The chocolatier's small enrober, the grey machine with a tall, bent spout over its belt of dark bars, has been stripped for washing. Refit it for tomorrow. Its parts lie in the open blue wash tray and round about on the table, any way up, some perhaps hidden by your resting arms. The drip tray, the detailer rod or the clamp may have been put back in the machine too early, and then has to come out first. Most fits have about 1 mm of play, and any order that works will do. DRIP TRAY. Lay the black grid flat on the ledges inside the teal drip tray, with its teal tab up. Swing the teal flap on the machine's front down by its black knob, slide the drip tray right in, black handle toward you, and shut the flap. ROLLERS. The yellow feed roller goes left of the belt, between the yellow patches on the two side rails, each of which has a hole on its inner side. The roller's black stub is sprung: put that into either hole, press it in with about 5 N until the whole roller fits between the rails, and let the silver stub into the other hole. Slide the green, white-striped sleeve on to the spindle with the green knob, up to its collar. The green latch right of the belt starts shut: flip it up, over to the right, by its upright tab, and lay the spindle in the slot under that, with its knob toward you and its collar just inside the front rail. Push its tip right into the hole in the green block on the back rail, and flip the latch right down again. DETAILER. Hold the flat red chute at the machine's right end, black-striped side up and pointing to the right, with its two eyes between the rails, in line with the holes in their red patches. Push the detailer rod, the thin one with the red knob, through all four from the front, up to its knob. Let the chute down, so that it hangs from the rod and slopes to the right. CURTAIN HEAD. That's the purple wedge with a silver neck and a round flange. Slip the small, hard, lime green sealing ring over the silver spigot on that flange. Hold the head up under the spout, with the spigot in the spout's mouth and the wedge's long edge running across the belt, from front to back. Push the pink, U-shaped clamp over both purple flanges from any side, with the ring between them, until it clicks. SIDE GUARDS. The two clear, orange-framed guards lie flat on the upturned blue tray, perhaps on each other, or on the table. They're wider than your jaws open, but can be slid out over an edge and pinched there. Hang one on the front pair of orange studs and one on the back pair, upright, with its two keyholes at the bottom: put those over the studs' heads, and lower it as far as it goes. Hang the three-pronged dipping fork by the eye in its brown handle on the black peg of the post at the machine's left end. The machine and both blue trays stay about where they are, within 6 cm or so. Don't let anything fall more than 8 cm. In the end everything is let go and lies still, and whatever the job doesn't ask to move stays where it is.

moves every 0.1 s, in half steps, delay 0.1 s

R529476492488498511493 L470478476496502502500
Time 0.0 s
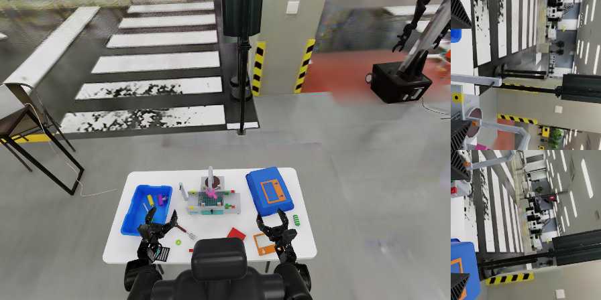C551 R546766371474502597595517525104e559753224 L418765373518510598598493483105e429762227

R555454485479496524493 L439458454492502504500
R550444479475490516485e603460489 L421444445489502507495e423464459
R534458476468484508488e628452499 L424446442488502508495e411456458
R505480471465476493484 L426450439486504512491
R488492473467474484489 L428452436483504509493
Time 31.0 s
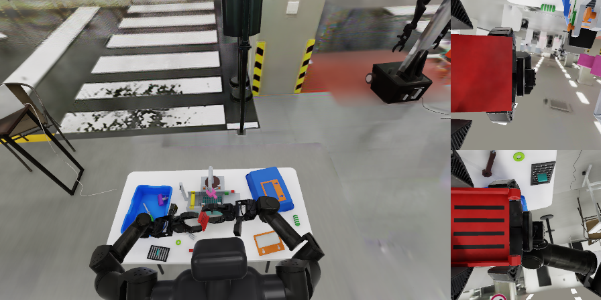C551 R462772361403524498476405519090e578752306 L471768352598483507482403517104e381740290

hold
L483504499
L465506495
L451508497
L450508499
L459508501
L467506500
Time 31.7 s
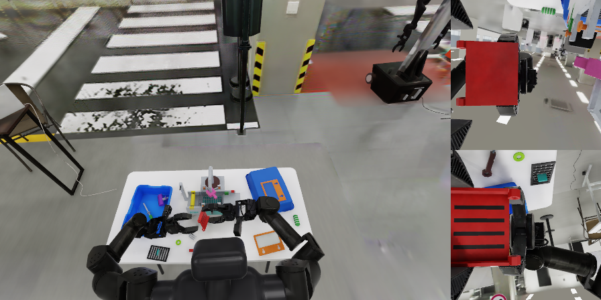C551 R462772361403524498476405519090e578752306 L460770351598482507481403517104e380738290

L473506499
L477504497
L481504498e490484503
L484504498e489482504
L486506499
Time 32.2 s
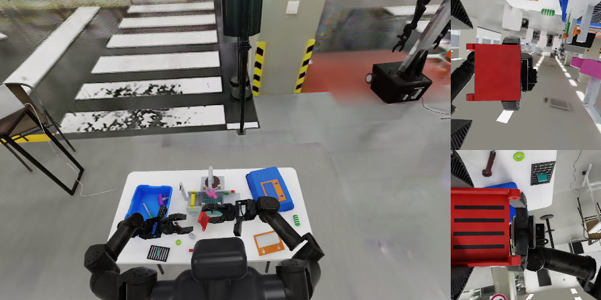C551 R462772361403524498476405519090e578752306 L455770351598482507481403517104e378736291

L486504499
L486504499
L488504498
L496502499
hold
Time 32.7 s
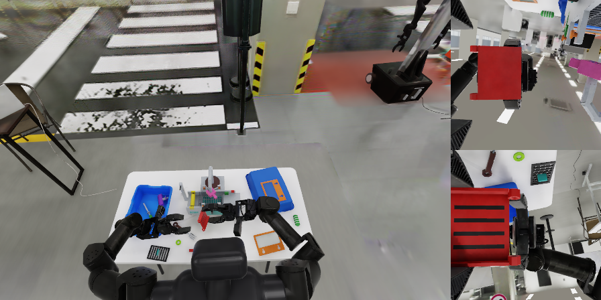C551 R462772361403524498476405519090e578752306 L452771350598483507482403517104e378734291

hold
hold
L494520488522510515489
L487542477546522529489
L487542477555526533481
L489542476554528532485
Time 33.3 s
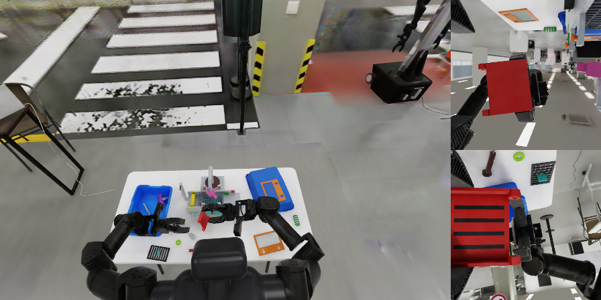C551 R462772361403524498476405519090e578752306 L450780346599503490502401487089e375731290

L488544473554528532480
L488544473552526534486
L487544472552526534481
L487544472552528531487
L488546470552528531481
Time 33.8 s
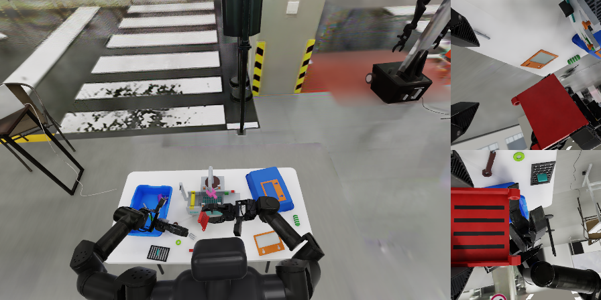C551 R462772361403524498476405519090e578752306 L446791341590538479520420443065e370725286

L488548470551528533486
L488546470551528533481
L488546470551528533486
L488546467551528533490
L490546467551528533495e485478458
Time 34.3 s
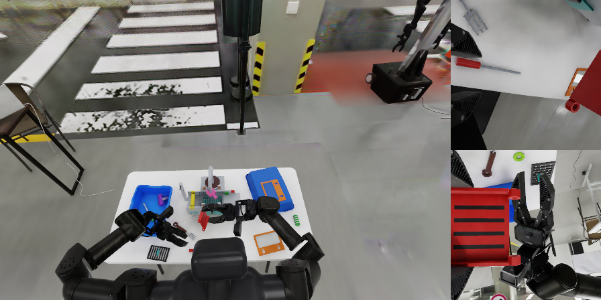C551 R462772361403524498476405519090e578752306 L441805335564576490520471406041e365717277

L490546467551530533500e487480459
L492544465549528531500
L497526475528516517500
L506508479503506502500
hold
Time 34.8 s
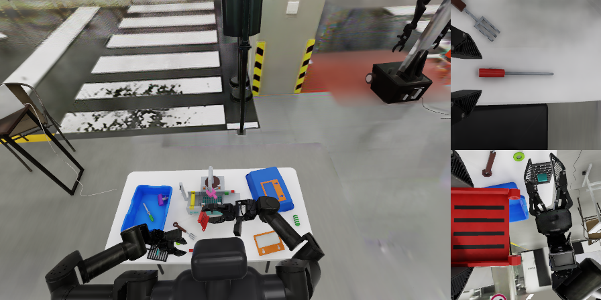C551 R462772361403524498476405519090e578752306 L440812331549587503508499400040e363715272

hold
hold
L513522500
L523540503
L521536499
L516530500
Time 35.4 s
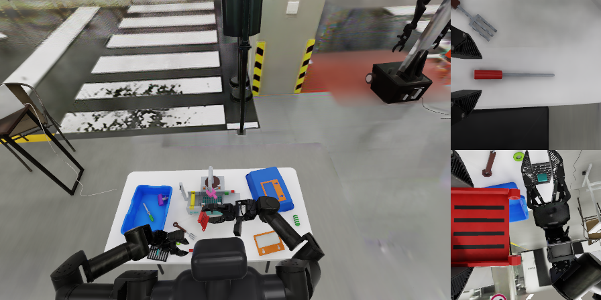C551 R462772361403524498476405519090e578752306 L443818332549587504507500400040e365719273

L514528501
L517526498
L513522500
L508518499
L507516498
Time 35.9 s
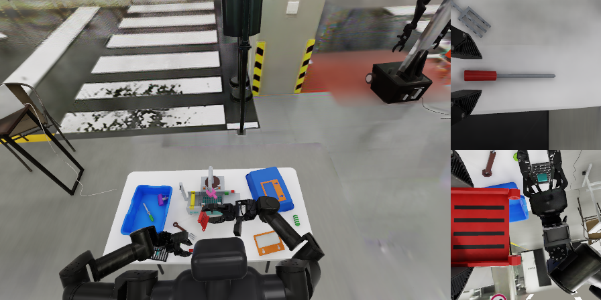C551 R462772361403524498476405519090e578752306 L446823332549587504507500400040e367724275

L508516499
L510516497
L510514497
L505510497
L501504498
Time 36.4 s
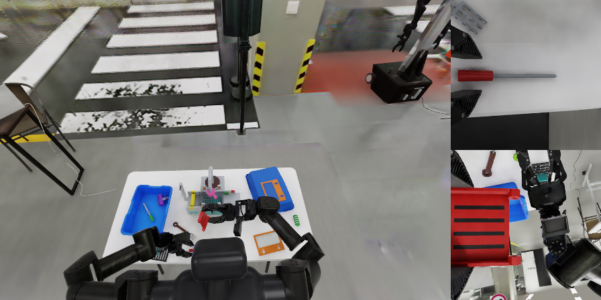C551 R462772361403524498476405519090e578752306 L447826332549587503508500400040e368726276

hold
L501502498500500500461
L501502498500500500461
L501502498500500500471
L501502496498500499487
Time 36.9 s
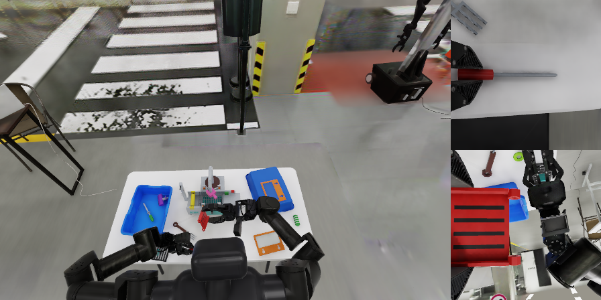C551 R462772361403524498476405519090e578752306 L447826332549587504508500400015e368726276

L501502498498500499487
L500502497500500500487
hold
hold
hold
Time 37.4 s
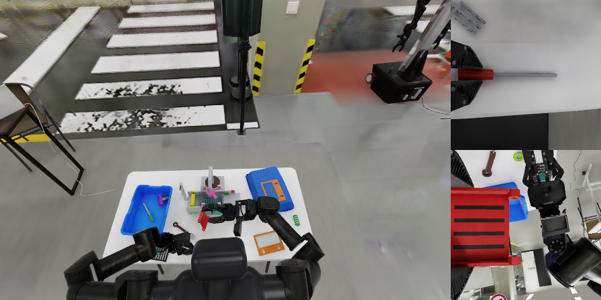C551 R462772361403524498476405519090e580751305 L448826332550587504508500400015e368726275

hold
R537518524483516486490 L504470498498498499490
R572536547464530471490 L506440499497496498490
R589544552459534468490 L526432515493484489490
R586540550461534469490 L543442524488472483490
R587540548461536469490 L565458524480460474490
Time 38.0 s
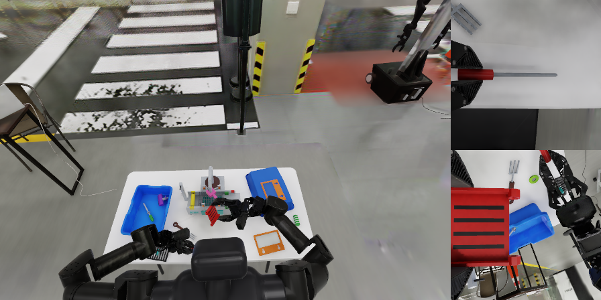C551 R479781372412547511465422552090e587749302 L452815332555584503519491402015e367725275

R587538548461536469490 L579468526475450467490
R586538550460534471490 L581476526472446465490
R586536553460534471490 L581476526470444466490
R588534557461536469490 L581478526470444466490
R588536557459536468490e476492540 L583478525470444464490e536566470
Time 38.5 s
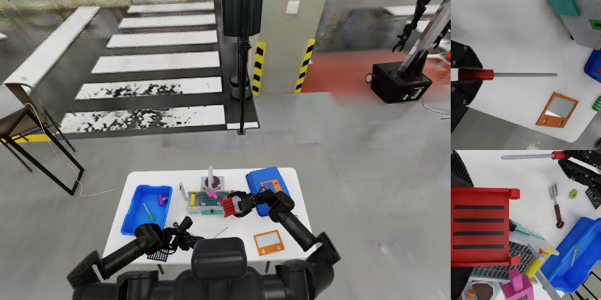C551 R506794386438577512472464589090e588744306 L475808339575564518557453433015e374736273

R583536556459536468490e465490551 L583478525470444464490e542570459
R582534557461536469490 L583478525470444464490
R570536550467530474490 L583478525470444464490
R553540542472526478490 L582478522470444464490
R524546524481518485490 L582478519469444462490
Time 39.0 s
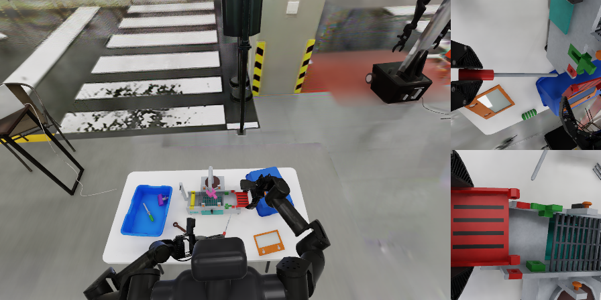C551 R523804397459591500493497600090e581742317 L494804345577549541561424477015e385750264

R499548514491508493490 L583478517469444462490
R495532503495502496490 L551486510482468478490
R499508502 L520492498495492493490e526514480
R502496504 L495496509e505502494
L498496506
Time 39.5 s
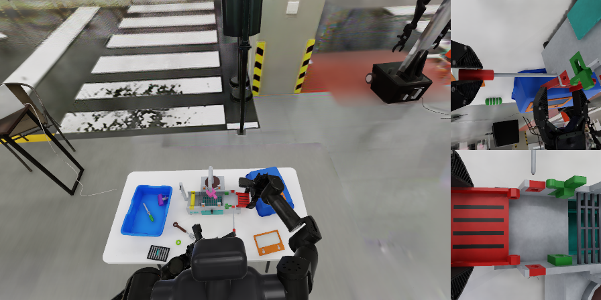C551 R523810398462593498496501600090e576741321 L505801347573543553550413502015e397760255

L496496505
L496496505
L499496504
hold
hold
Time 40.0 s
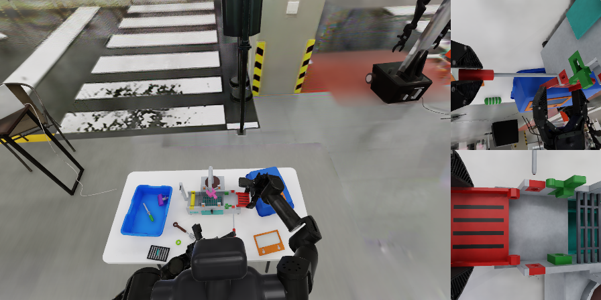C551 R523810398462593497497502600090e575740322 L505801347573543553550413502015e398761255

R497498500493500499490 L499498504
R493498499487500497490 L498498506
R489496501491498498490 L498498509500502500490
R492498501 L499500507
R491500498 L499500507
R484498498
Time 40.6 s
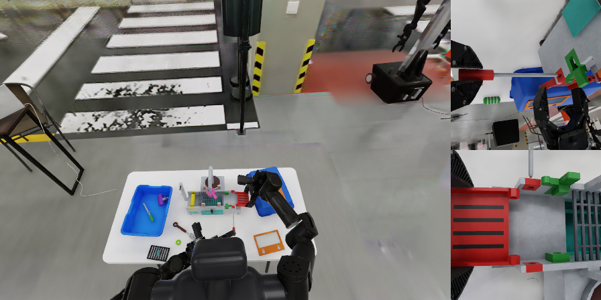C551 R521809399463593492496507600090e572739324 L505800349573543553550413502015e398761256

R488498498
R488498498
R486498499
R484498498
R486496499
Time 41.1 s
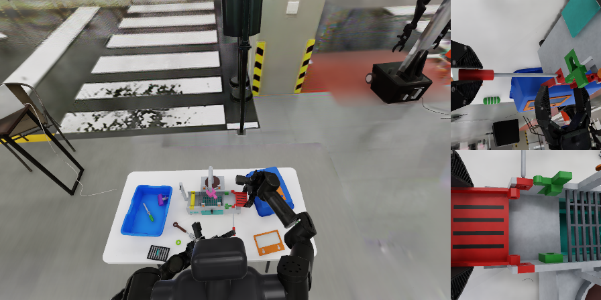C551 R519809399463593492496507600090e571739325 L505800349573543553550413502015e398761257

R486496499e502494504
R487498497e503494502
R496500499
hold
hold
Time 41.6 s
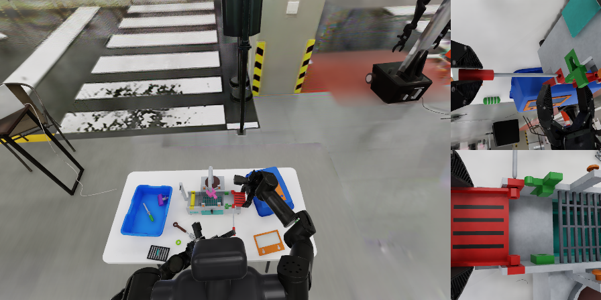C551 R517808398463593492496507600090e571739325 L505800349573543553550413502015e398761257

hold
R498498499503502500490
L500502503
L499502507
L500500510
L500498513
L500498513
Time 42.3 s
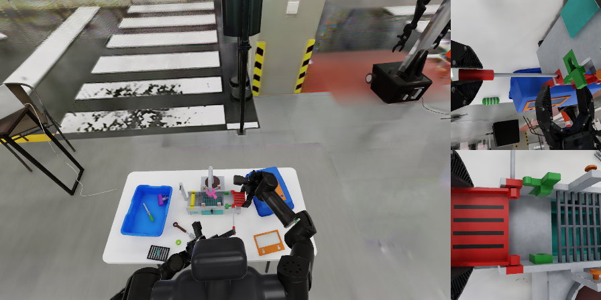C551 R516808398463593493496506600090e571739325 L505801351573543553550413502015e398761258

L499500514
L498500516503500500490
L498500516
L498500516
L499498517
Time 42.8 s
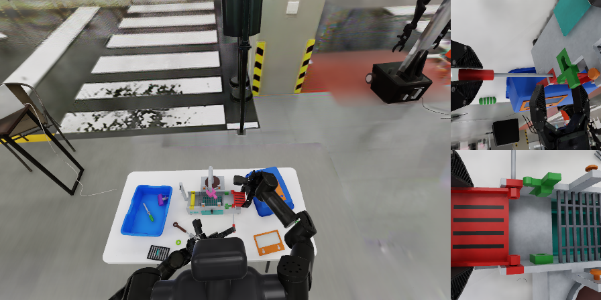C551 R516808398464593493497506600090e571739325 L505801354573543553550413501015e399762260

L499498517
L498498516
L498500516
L498500516
L499498517
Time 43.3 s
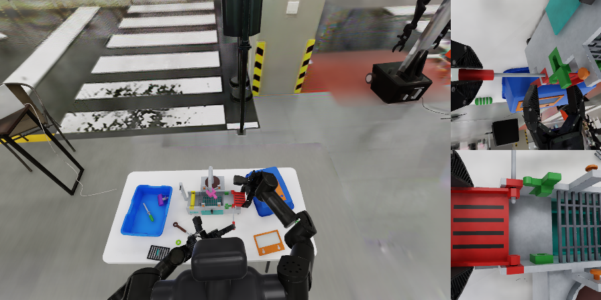C551 R516808398464593493497506600090e571739325 L505801358573543553550413501015e400762263

L499498517
L498498516
L498500516
L499500517
L499498517
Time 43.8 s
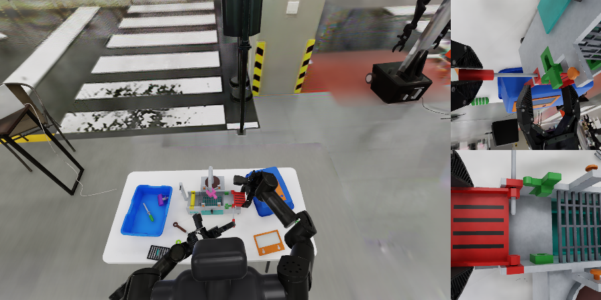C551 R516808398464593493497506600090e571739325 L505801361573543553550413501015e401762266

L499498514
L498498516
L498500516
L498498516e510504503
Re508492503 L498498516e510504503
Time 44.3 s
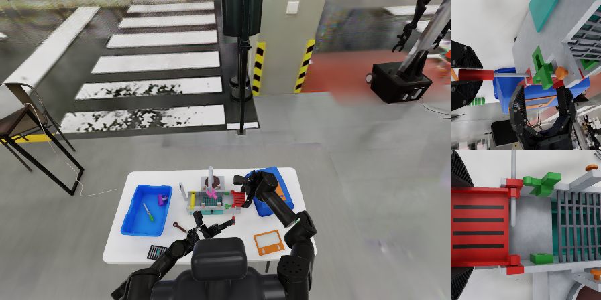C551 R516808398464593493497506600090e571739325 L505801365574543553550413501015e402763268

Re508492503 L496498518
L499500517
L499498517
L498498516
L498498516
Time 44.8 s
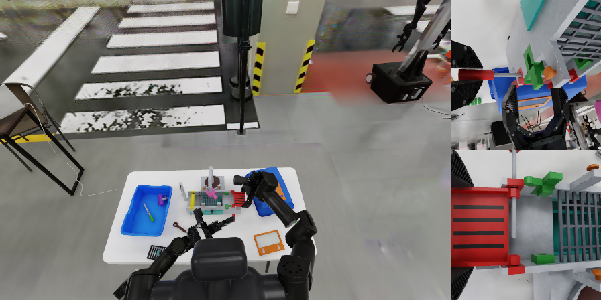C551 R517808398464593493497506600090e572738325 L504801368573543553550413501015e404764271

L498500519
L498498519
L498498516
L499498514
L499500514
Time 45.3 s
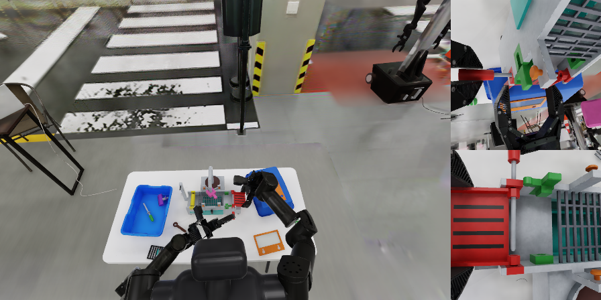C551 R516808398464593493497506600090e572738325 L504801372573543553550413501015e404764273

L497500513
L497498513
L498498516
L499498514
L497500510
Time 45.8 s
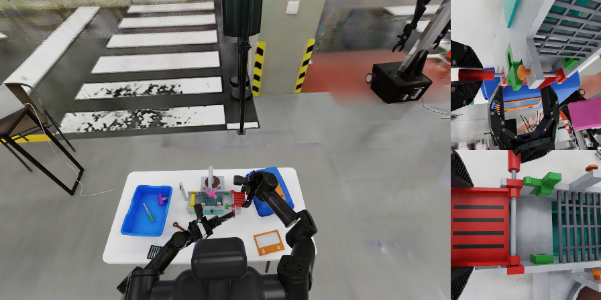C551 R516808398464593493497506600090e572738325 L504801375573543553550413501015e405763276

L498500509
L498500509
L498498509
L498498509
L497500513
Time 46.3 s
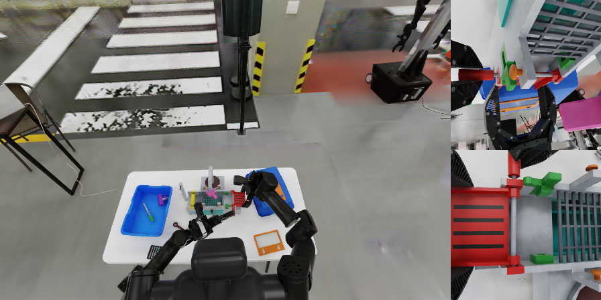C551 R516808398464593493497506600090e572738325 L504801377573543553550413501015e406763277

L498500516
L497498513
L498498506
L496498505
L496498505
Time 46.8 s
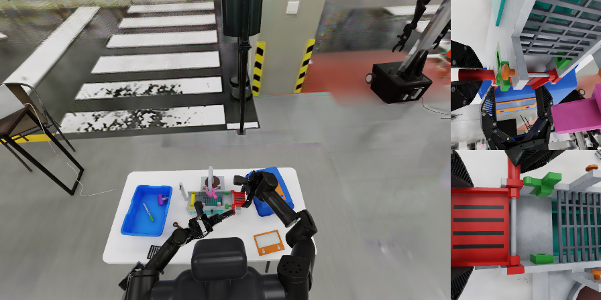C551 R516808398464593493497506600090e572738325 L504801378574543553550413501015e406763278

L496498505
L498498503
L498498503
L498498503
L498498503
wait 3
R500500500501500498490 L498500503500498500514
R500502500502498497490 L498500503500498500514
R497506500501498508490 L485490490500500500511
R494510501499500520490 L478488470498502499505
R498510499499500514490 L479494475
R498508499500500510490 L485498478
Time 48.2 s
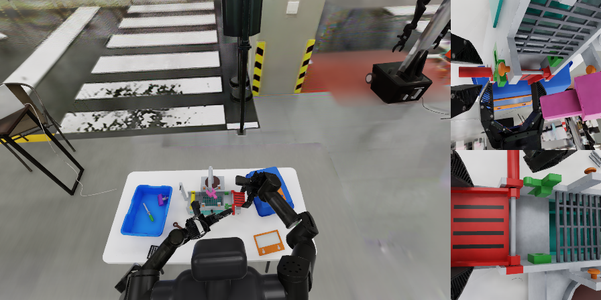C551 R516810398456590493495505600090e573739324 L500798377573542554549413501027e403762276

R497504500500500510490 L485494478
R498506499498502509490 L483494479
R498506499501502506490 L489498481
R498506499501500506490 L491498483
R500504497 L491500485
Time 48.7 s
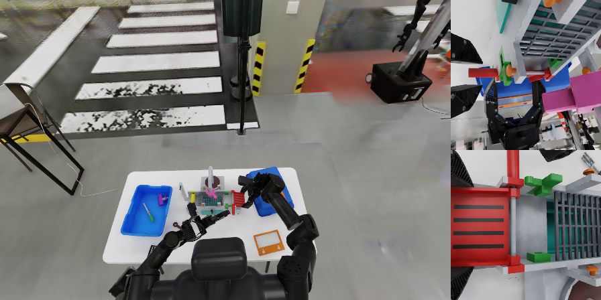C551 R515810398450586494495505600090e573740323 L496795374573542554549413501027e399761273

R500504497499500504490 L491500485
R497504498 L491498485
R498506499499500504490 L493500487
L497502490
L502504491
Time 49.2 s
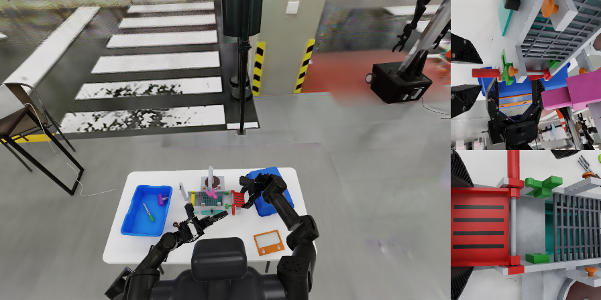C551 R515811398447584493495505600090e573740323 L494794372573542554549413501027e397760271

L503506492
L503506492
L503506492
L502504494
L501502496
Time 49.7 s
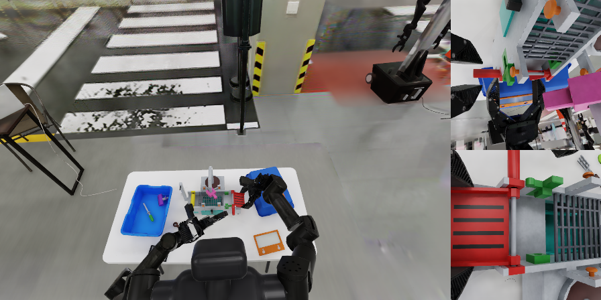C551 R515811398447584493495505600090e573740323 L494794372573542554549413501027e397760271

L502502497
hold
R500500500500500500514
R500500500500500500514
R500500500500500500512
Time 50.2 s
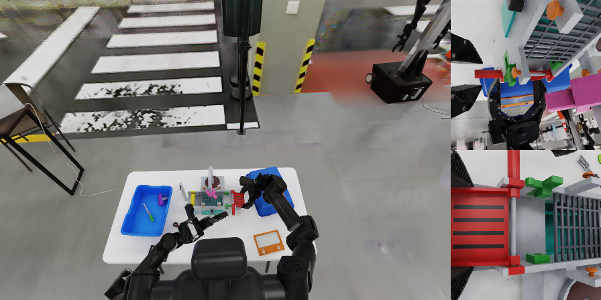C551 R515811398447584493495505600097e573740323 L494795372573542554549413501027e397760271

R502500501500500500506
hold
hold
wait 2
R512480502
R523462503
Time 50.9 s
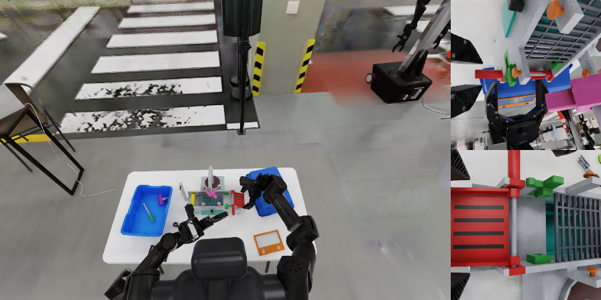C551 R516809398447584492495506600104e575739323 L494795371573542554549413501027e397760271

R535442507
R539432508
R524454509
R508482506
hold
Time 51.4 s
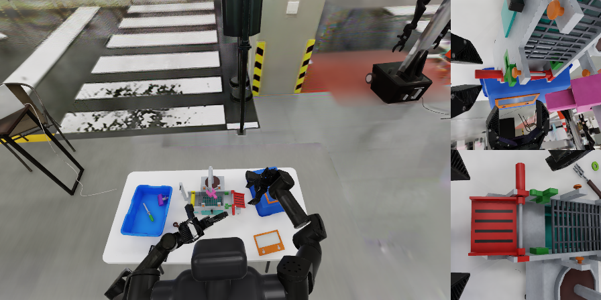C551 R522799400447584493495505600103e579737322 L494795371573542554549413501027e396759270

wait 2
L501464476499500507500
L506428451500500513500
L509402443501502511500
L506408444500502513500
L507406447502500514500
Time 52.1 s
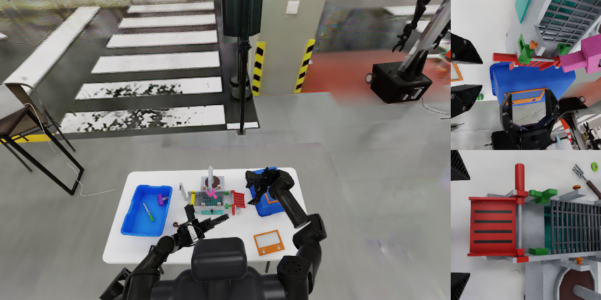C551 R522799399447584493495505600103e579737322 L495779361568551552558419502027e394758269

L508406445502500517500
L509402446501502521500
L511400450500502526500
L514406463501502531500e555512597
L517414472501504534500
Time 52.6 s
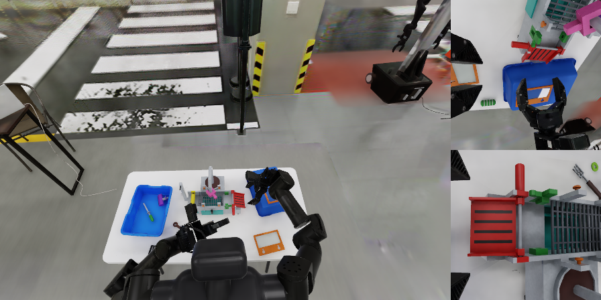C551 R522799399447584493495505600103e579737322 L495758347553568551577437505027e395753282

L517438495501504537500
L507464513503504541500e448266727
L491508544501500550500e479264685
L481530569502498555500e518296639
L478552592505498552500e536360590
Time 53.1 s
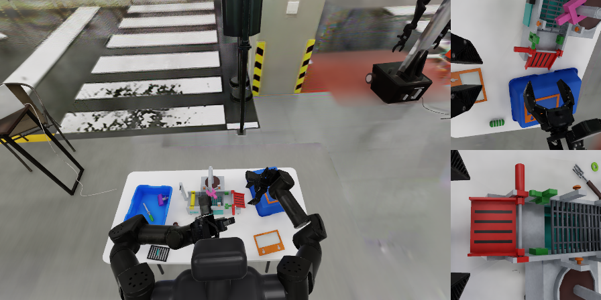C551 R522799399447584493495505600103e579737322 L498754350529583547594465504027e397728317

L486558591505500539500
L492574578498498529500
L494576575498498522500
L493578573498500519500e535474523
L493578573499500517500e538470523
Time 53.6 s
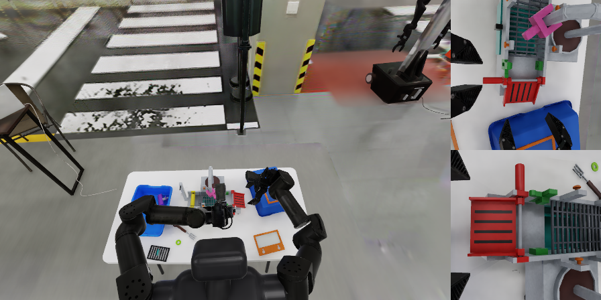C551 R522799399447584493495505600103e579737322 L497772370508588547599489503027e407713329

L488574577502498517500
L490578571499498514500
L495546542498498509500
L497514513
hold
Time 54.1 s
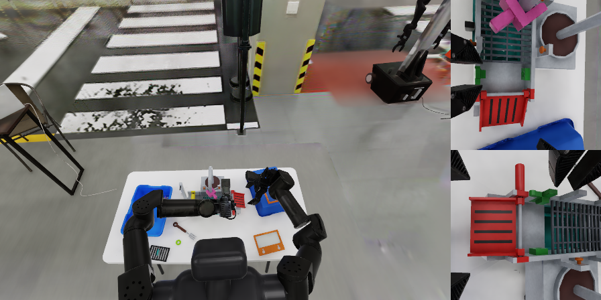C551 R522799399447584493495505600103e579737322 L495786383499588547600499504027e414712333

hold
hold
L499518504
L500536510
L498542509
L498534506
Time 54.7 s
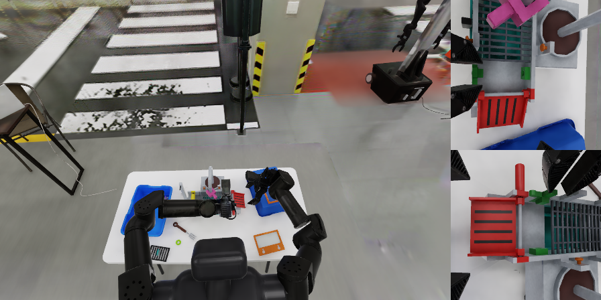C551 R522799399447584493495505600103e579737322 L495791385499588547600499504027e415713333

L505518504
L510506500
L513494500e511484506
L512486502e509480507
L519478502
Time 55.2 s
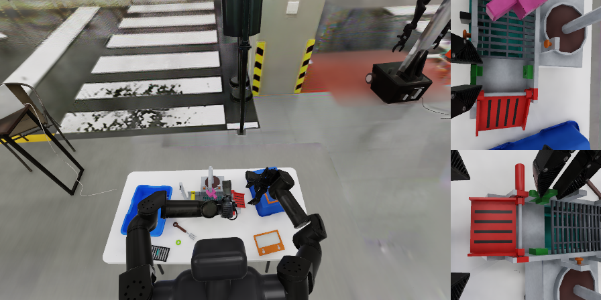C551 R522799399447584493495505600103e579737322 L496792385498589546600500504028e418713334

L524476501
L532480502
L536484503
L539490503
L540496501
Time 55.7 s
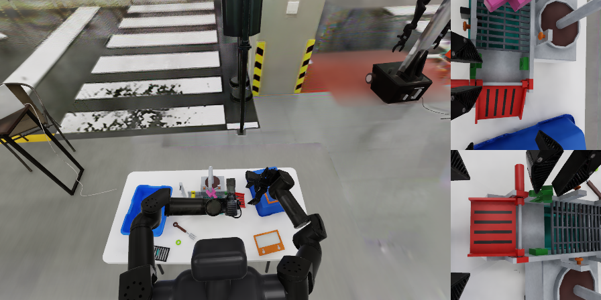C551 R522799399447584493495505600103e579737322 L503788386498588547600500504030e423711335

L531506499
L523510500e525496504
L520512501e523496503
L513514503
L506510502
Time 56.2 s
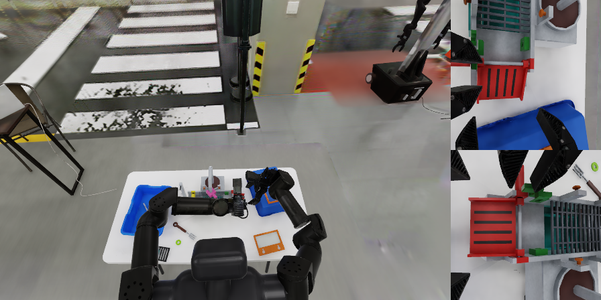C551 R522799399447584493495505600103e579737322 L510789386499588547600499503029e429710336

L500508500
L497492498
L497478495
L500458474
L502442458
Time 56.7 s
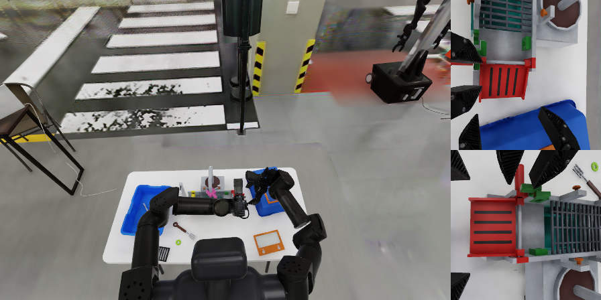C551 R522799399447584493495505600103e579737322 L510784382498589546600500504029e429709336

L504458460
L504478475e495474503
L501490483e499472504
L500490487
L501492486
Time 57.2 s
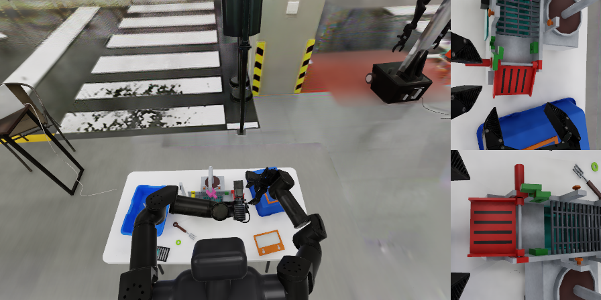C551 R522799399447584493495505600103e579737322 L510779376499588547600499504029e428704337

L500494487
L500492487e503474502
L500492490e503468502
L500494497
hold
